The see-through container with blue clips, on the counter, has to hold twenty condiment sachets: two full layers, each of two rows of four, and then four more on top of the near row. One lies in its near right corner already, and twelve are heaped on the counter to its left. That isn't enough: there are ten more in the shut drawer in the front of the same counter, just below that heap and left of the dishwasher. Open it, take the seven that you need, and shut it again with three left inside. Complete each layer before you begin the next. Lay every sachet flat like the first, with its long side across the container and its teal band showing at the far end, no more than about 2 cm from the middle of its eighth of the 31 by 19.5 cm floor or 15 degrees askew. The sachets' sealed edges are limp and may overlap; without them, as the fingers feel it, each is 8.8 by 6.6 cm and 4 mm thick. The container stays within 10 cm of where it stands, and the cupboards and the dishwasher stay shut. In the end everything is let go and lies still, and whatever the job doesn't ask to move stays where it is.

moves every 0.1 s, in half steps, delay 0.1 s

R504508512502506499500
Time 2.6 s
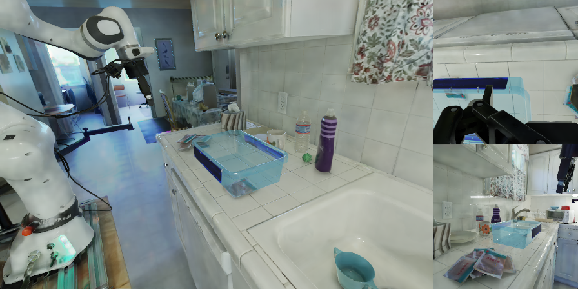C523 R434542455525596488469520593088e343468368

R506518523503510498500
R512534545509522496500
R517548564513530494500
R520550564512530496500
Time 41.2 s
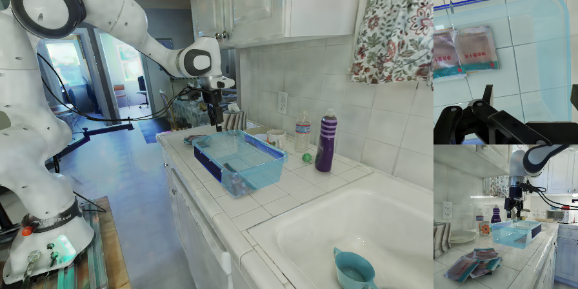C523 R493572464503600500474500597088e404469389

R475504566499518506500
R473504570499522506500
R470504579499526506500
R477504562497518507500
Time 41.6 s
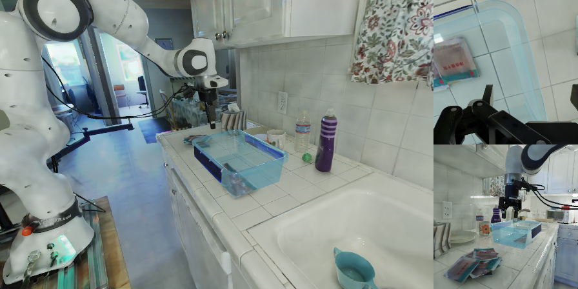C523 R488572475503600501485500599088e406471391

R477508565497520507500
R477510569497522507500
R473514580497526507500
R482514561497518507500
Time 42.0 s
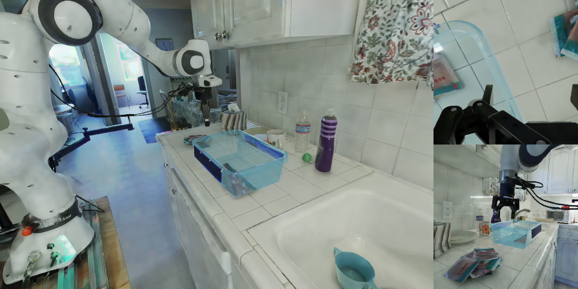C523 R483572485503600501496500600088e408472395

R482524561496520505500
R482534561496522505500
R478542571496526505500
R484536555497520507500
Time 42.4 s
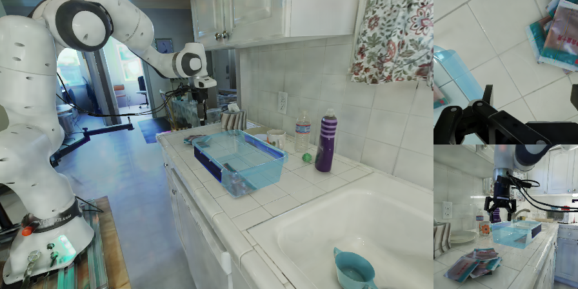C523 R478575495503600500507500600088e411475399

R485544556499520506500
R487550555498524504500
R484560565498526504500
R489550554498520504500
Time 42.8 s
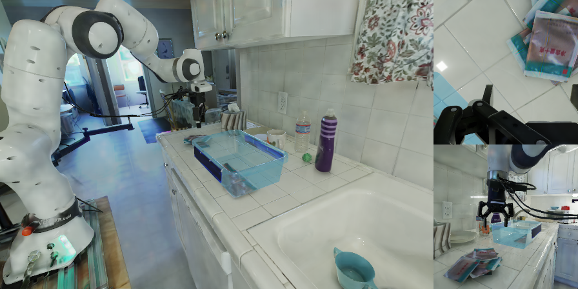C523 R474580503502600499518501598088e414479404

R490558556499518503500
R495562552499518503500
R495564549499518503500
R496562547499516503500
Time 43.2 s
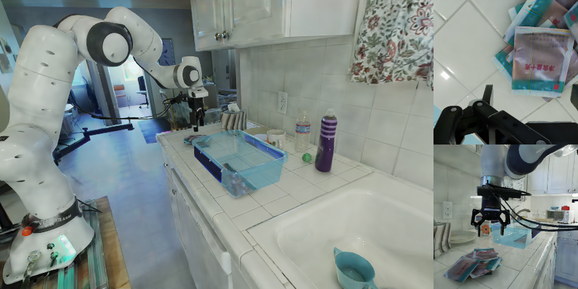C523 R470587510501600498528501596088e417484410

R501544533501512502500
R506540523501508502500
R509536513
R510536510
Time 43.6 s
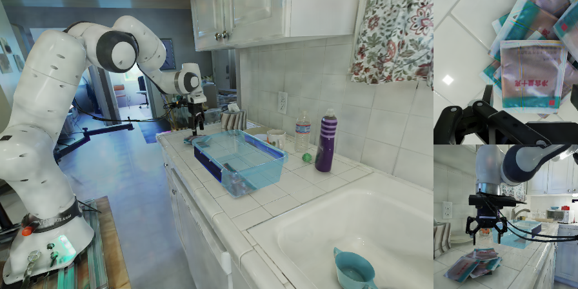C523 R469594515501600498533501594088e419487413

R508536509
R507534510
R506532508
R506532508
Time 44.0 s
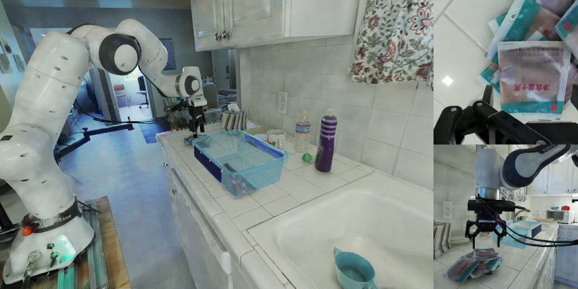C523 R469597515501600498534501594088e420489414

R506532508
R507526507
R506522505
R506516505
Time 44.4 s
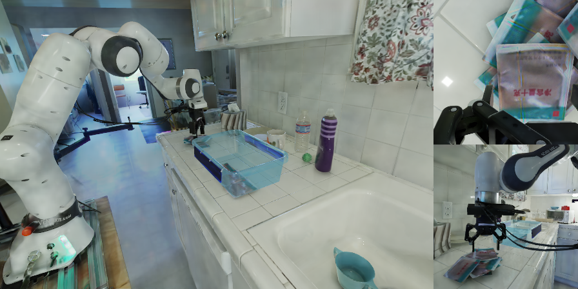C523 R469600515501600498534501594088e420490415

R506512505
R506512505
R506512505
R506510505
R505508504
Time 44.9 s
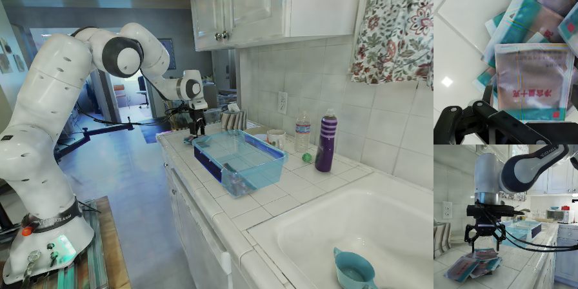C523 R470601516501600499534501594088e421491415

R502504503
hold
hold
R498498497
